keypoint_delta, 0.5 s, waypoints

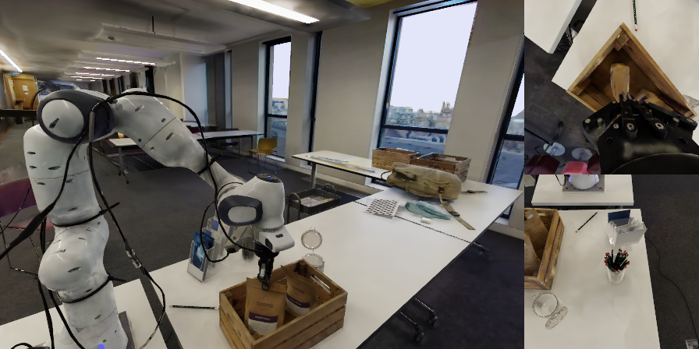R 22 529 650, 0 100 1, 23 -1 97, 3. Camera 720, 1 27 96, 100 -2 0

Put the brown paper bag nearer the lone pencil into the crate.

R496468503490499457510500540
